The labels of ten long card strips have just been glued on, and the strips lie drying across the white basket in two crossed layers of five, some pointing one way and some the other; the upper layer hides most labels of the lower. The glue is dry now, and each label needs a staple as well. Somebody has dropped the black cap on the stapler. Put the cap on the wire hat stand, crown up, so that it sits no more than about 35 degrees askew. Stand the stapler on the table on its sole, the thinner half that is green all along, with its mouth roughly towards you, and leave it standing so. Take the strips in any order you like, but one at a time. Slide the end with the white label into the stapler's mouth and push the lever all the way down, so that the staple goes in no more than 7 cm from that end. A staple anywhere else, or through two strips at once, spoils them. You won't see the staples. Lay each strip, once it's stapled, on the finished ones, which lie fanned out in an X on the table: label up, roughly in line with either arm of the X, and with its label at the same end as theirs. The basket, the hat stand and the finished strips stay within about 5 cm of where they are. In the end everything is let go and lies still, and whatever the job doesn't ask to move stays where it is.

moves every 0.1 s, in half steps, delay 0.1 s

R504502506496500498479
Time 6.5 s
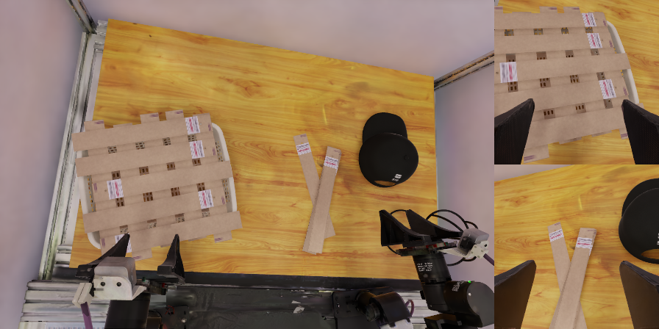C577 R621649247491522597596527503086 L485639235509535593598478499085

R509506512490500499479
R515508519486500497465
R517502523484500495479
R522490533480498493481
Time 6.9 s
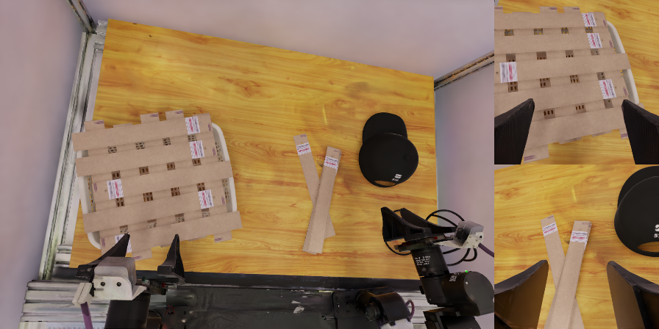C577 R623654249493530595596527499053 L485639235509535593598478499085

R524486541475498491494
R535494550467498490500
R539506554461496488500
R543512552457496489500
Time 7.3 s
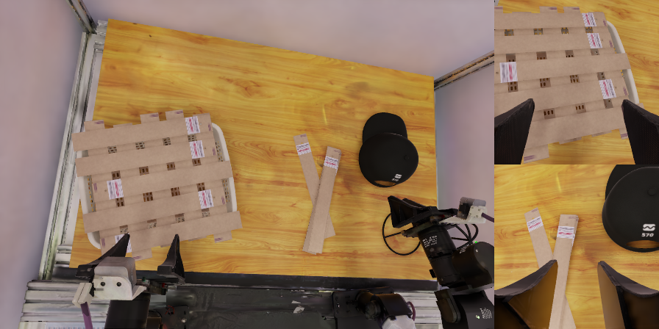C577 R628656256496546589597523492041 L485639235509535593598478499085

R545514547455496489500
R545512541455496489500
R548514539453496491500
R552522535451496491500
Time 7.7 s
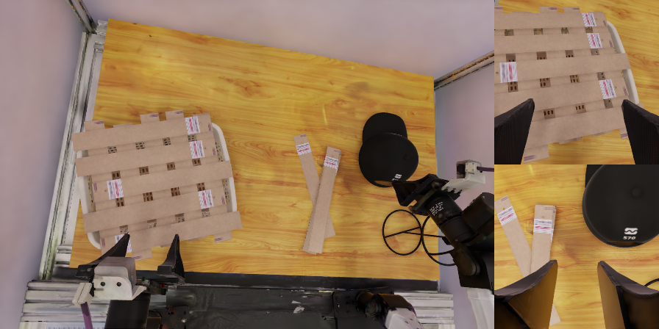C577 R636661266499567574598516486041 L485639235509535593598478499085

R554528531448496493500
R554528525448496493500
R549524519452496495500
R540518506462498494500
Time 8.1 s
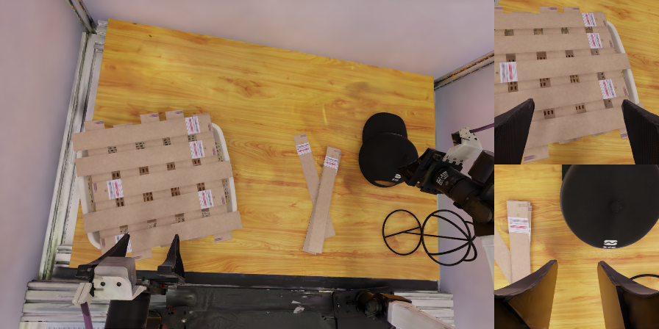C577 R644667274501583555598510483041 L485639235509535593598478499085

R534512498466498496500
R530506496470498496500
R530502500474498496500
R528504498478500495500
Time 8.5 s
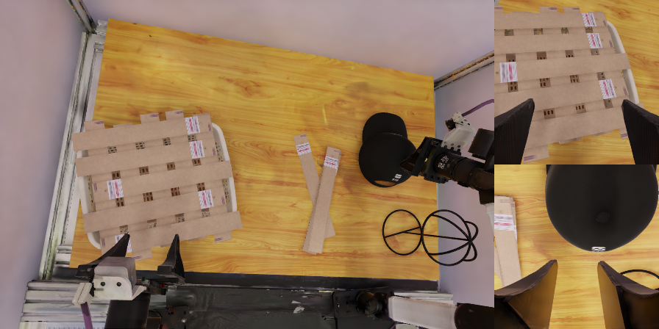C577 R648670277500591541598508483041 L485639235509535593598478499085

R523502491480500495500
R522498493482500495500
R522494497484500495500
R524496497484500495500
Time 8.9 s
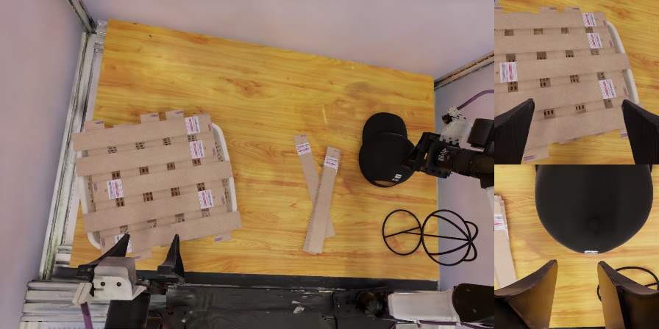C577 R651672279501595532598505482041 L485639235509535593598478499085

R524500495484500495500
R519496491488500495500
R513494487492500496500
R509488487494500496500
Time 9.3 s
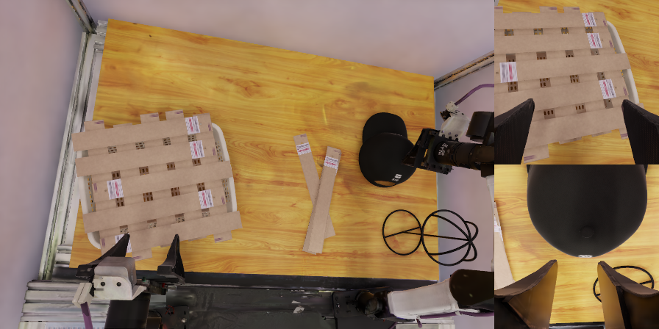C577 R653674280501596527598504482041 L485639235509535593598478499085

R509486489
R510486491
R510488493
R510490493
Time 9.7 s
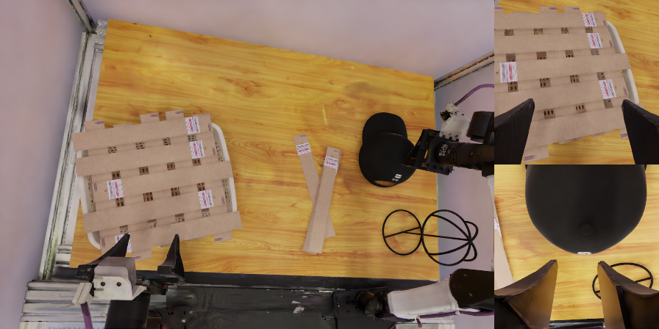C577 R653673279502596526598503482041 L485639235509535593598478499085

R506494496
R504500496
hold
hold
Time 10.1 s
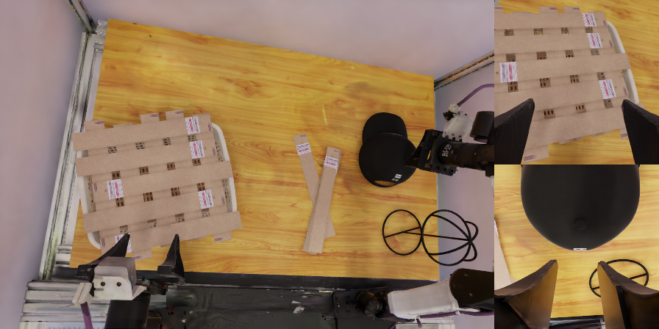C577 R654672278503597526598502482041 L485639235509535593598478499085

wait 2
R502520500
R504538498
R506558498
R504564498
R504540508506500500500
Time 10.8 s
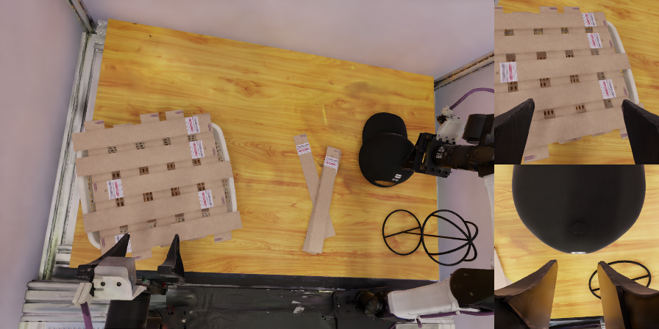C577 R654678276502597522598502481041 L485639235509535593598478499085

R503532514510500499500
R503526516510500497500
R501532510508500500500
R500526506506498500500
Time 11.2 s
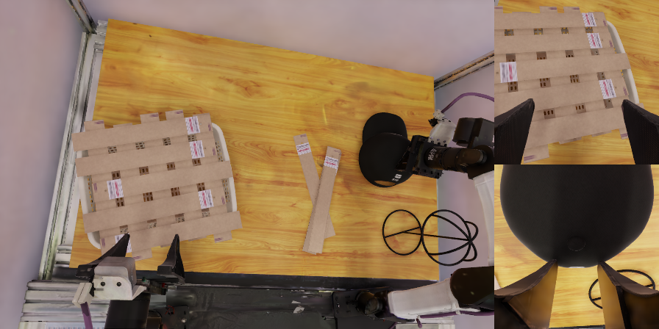C577 R655685277503597523598502481041 L485639235509535593598478499085

R500522508506500500500
R498520506506500500500
R498522504
R498524502
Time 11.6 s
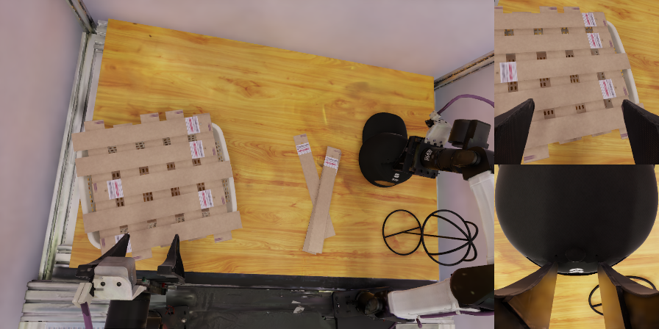C577 R655687277503597524598502482041 L485639235509535593598478499085

R498524502
R498518502
R498512502
R498508502
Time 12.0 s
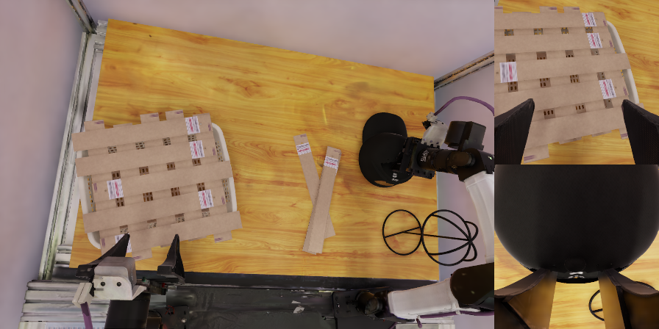C577 R655689277503597524598502482041 L485639235509535593598478499085

R498508500
R498508500
R498508500502500500460
R498504500502500500460
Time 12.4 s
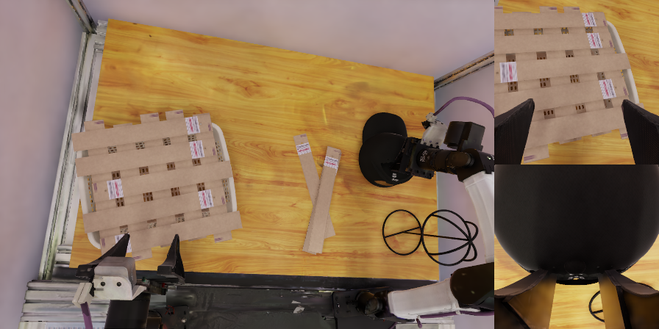C577 R655690277503597524598502482034 L485639235509535593598478499085

R498500502502500500474
R498496502
R498496502
R498496502
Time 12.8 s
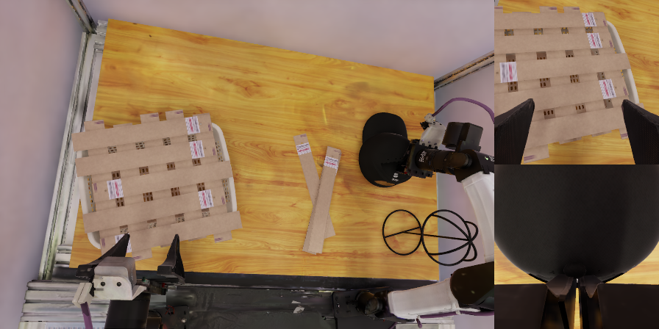C577 R655691277503597525598502482000 L485639235509535593598478499085

R498496502
R498496500
R498496500
R498496500
R498496500
R498496500
R498496500
R500496500
R500496500
R500496500
R498496500
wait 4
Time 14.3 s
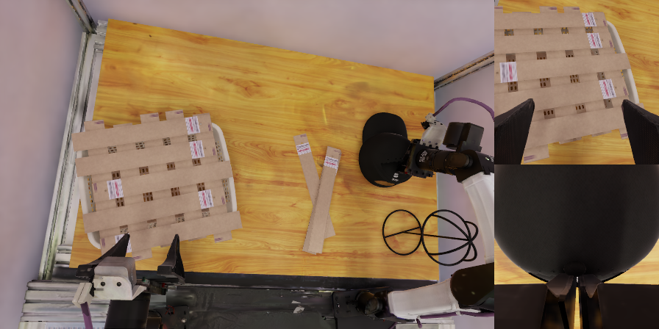C577 R655690278503597525598501482000 L485639235509535593598478499085

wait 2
R500480496508500500514
R500460494516500499513
R500444500528500496524
R501436514538500494513
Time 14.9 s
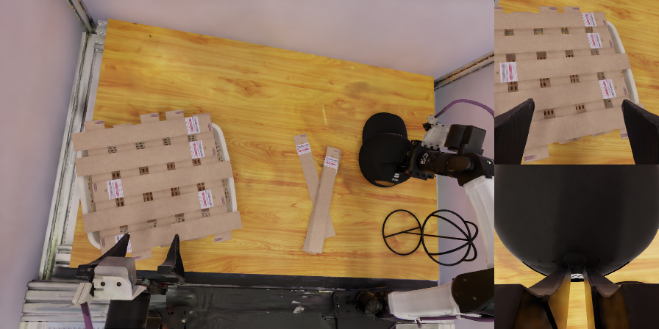C577 R655688276504596528598501482014 L485639235509535593598478499085

R506448534546500491518
R509464548548500493510
R512476561552500493512
R512480573554500493507
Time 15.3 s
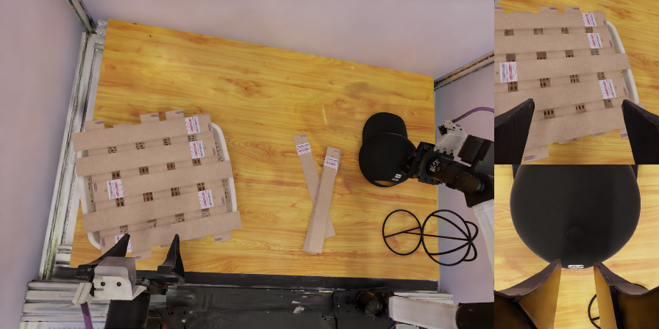C577 R655680278508587548598500482035 L485639235509535593598478499085

R515482585558500493505
R518480595560500492500
R518488593556498493500
R517494587552498493500
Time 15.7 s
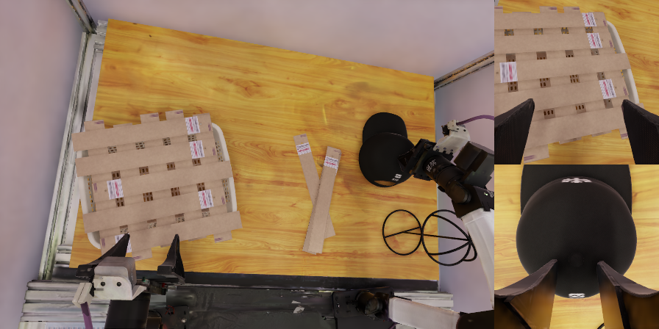C577 R656681285511577563598500482039 L485639235509535593598478499085

R512504569540498496500
R511514553530500496500
R508522540520500499500
R506526530512500499500
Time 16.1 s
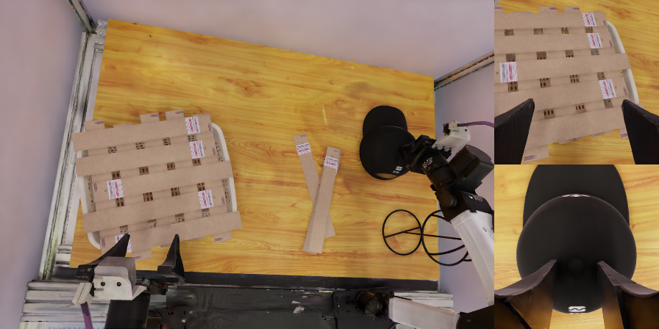C577 R658681292513564575598500483039 L485639235509535593598478499085

R506530526508500502500
R505534520
R505540516
R505548512
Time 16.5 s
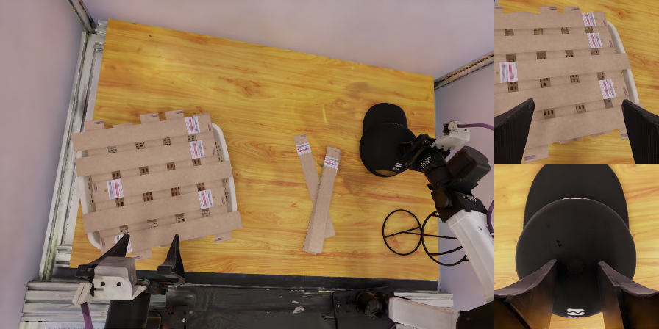C577 R658681294513561578599501483040 L485639235509535593598478499085

R503552510
R502554506494500502500
R502554502492500502500
R502554500490500503500
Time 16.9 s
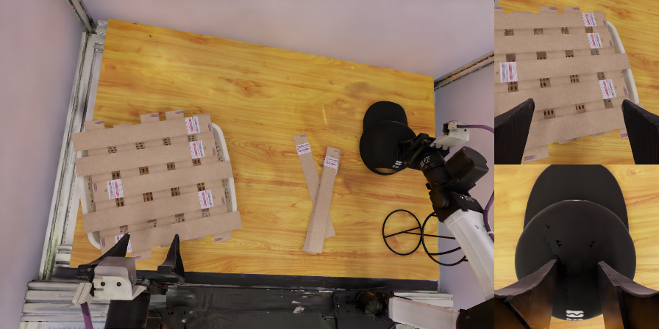C577 R658681295514558580599500483040 L485639235509535593598478499085

R502554498490500505500
R500554496490500505500
R500554496490500505500
R500554496488500505500
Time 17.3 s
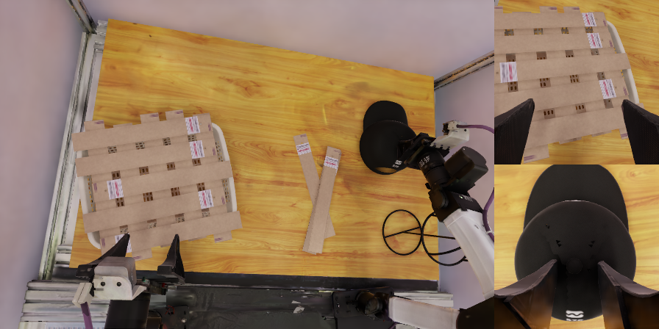C577 R658681296514557581599500483040 L485639235509535593598478499085

R500552494488500505500
R499552490486500505500
R499550488486500505500
R499550488486500505500
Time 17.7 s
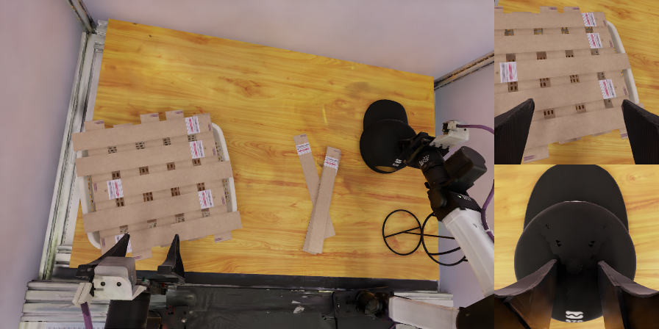C577 R658682297514556581599500483040 L485639235509535593598478499085

R499528490486500505500
R497506490486500505500
R498482492488500505500
R498456492490500505500
R501450510488500505500
R504442530488500503500
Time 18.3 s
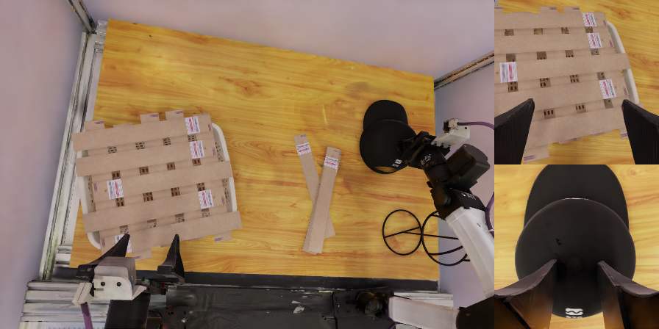C577 R658680296513561578599501483040 L485639235509535593598478499085

R507450548488500503500
R507478550486500503500
R504512536480500505500
R503524520480500505500
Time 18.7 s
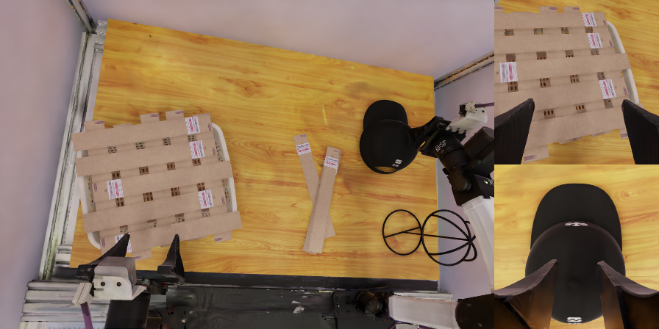C577 R660673303512564576599501483040 L485639235509535593598478499085

R503510520486500503500
R501496524492500502500
R502490528
R504492530496500500500
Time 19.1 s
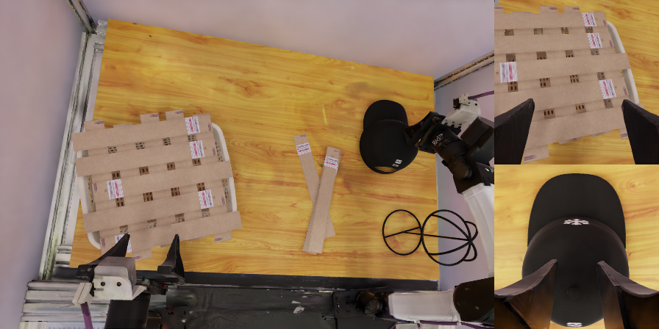C577 R660675305511569572599502483040 L485639235509535593598478499085

R504496528494500500500
R502496528
R501496520
R501496514
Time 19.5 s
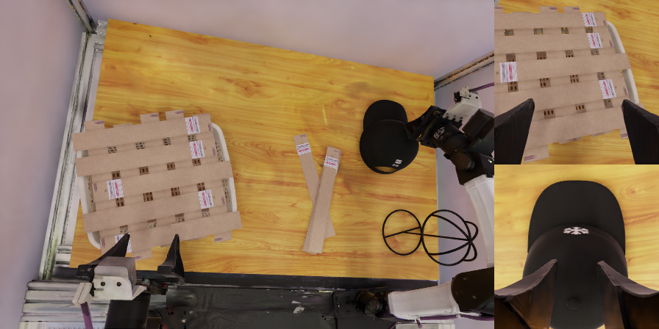C577 R661676308511571570599502483040 L485639235509535593598478499085

R499492512
R499490514
R501490514
R501490516
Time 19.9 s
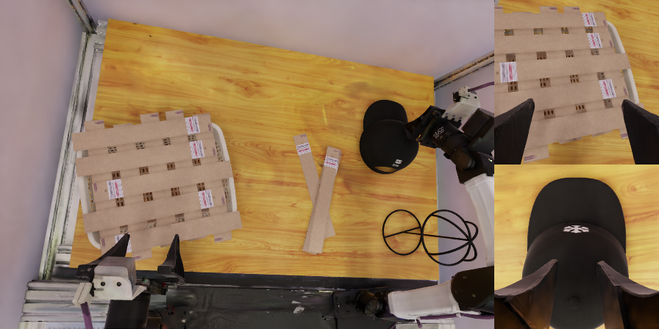C577 R661676308511571569598502483040 L485639235509535593598478499085

R501492514
R498496508
hold
hold
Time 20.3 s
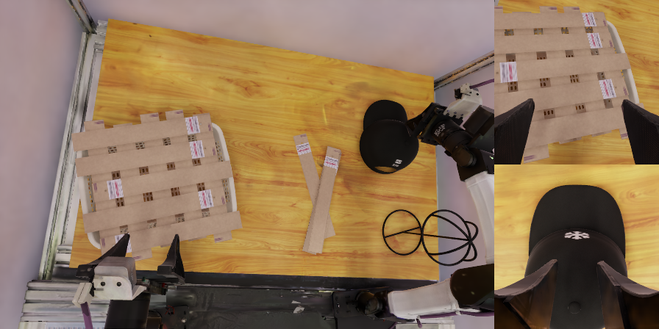C577 R661675309511571570599502483040 L485639235509535593598478499085

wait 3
R500514500
R500526498500502500500
R498540498
R498550496
R498546496
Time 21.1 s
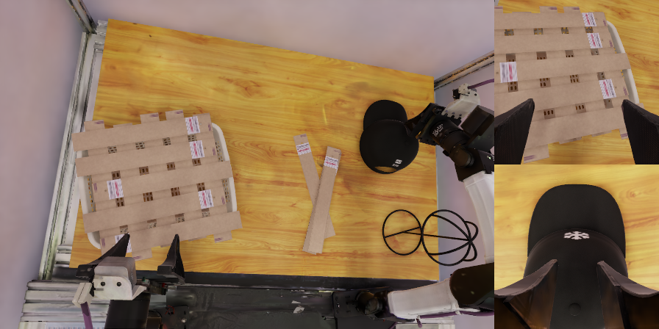C577 R661678309512571570598501482040 L485639235509535593598478499085

R498542498
R498534500502502500500
R498534500
R498532498
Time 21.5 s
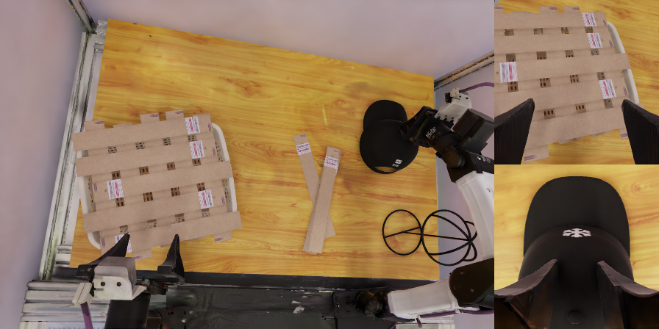C577 R660682309512571569598501482040 L485639235509535593598478499085

R498532498
R498532498
R498532498
R498538494
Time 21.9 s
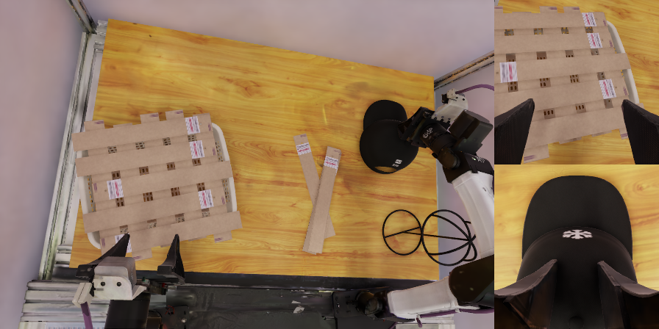C577 R660683309512570570598501482040 L485639235509535593598478499085

R498536492
R497532490
R498526492
R498524492
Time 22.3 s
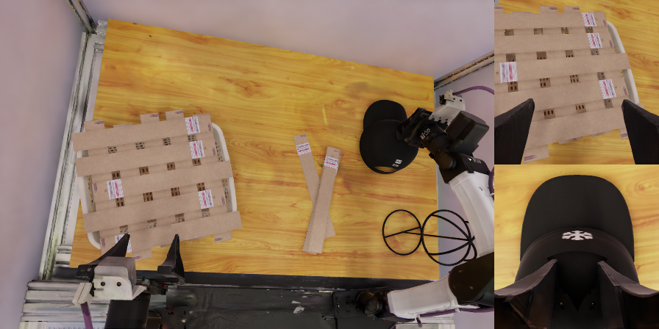C577 R661685309512570570598501482040 L485639235509535593598478499085

R498524492
R498524492
R495522490
R495520490
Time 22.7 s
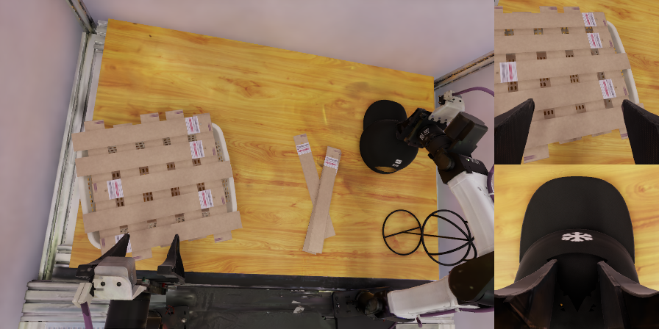C577 R661686310513569571598501481040 L485639235509535593598478499085

R495516488494502502500
R495514488494502502500
R495512490494502502500
R497510490494500502500
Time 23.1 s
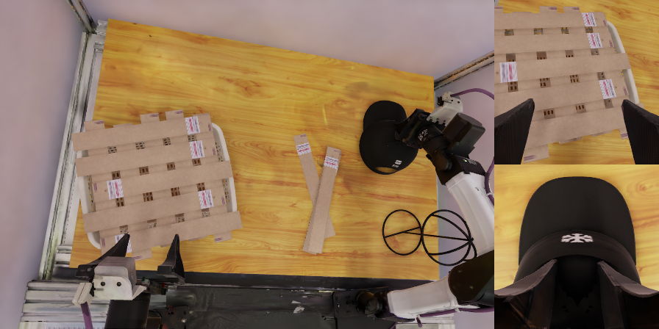C577 R660687309513569571598501481040 L485639235509535593598478499085

R498506492
R500504494
hold
hold
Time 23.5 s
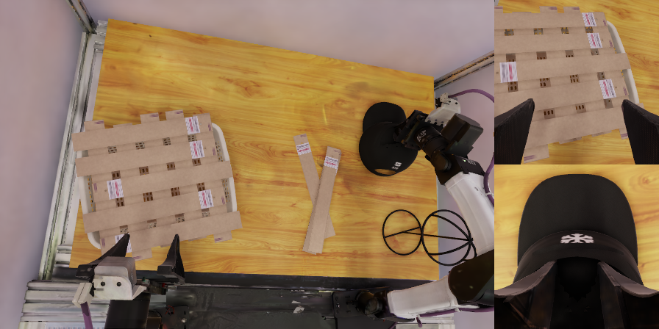C577 R660688308513571569598501481040 L485639235509535593598478499085

R500496502
R500496502
R500496502
R500496502
R502496502
R502496502
R502496502
R502496502
R502496502
R502496502
R500496502
R500496502
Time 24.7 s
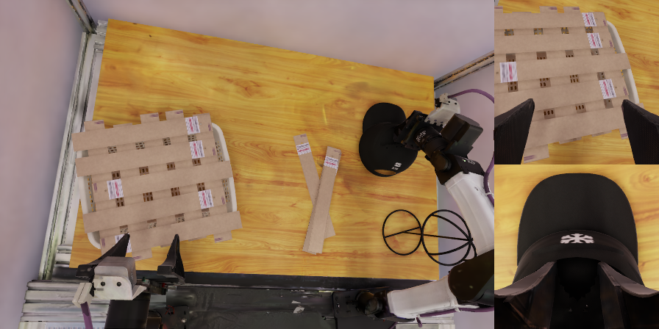C577 R660688308513571569598501481040 L485639235509535593598478499085

R500496504502500500460
R500496504502500500460
R500496504502500500474
R500498502502500500494
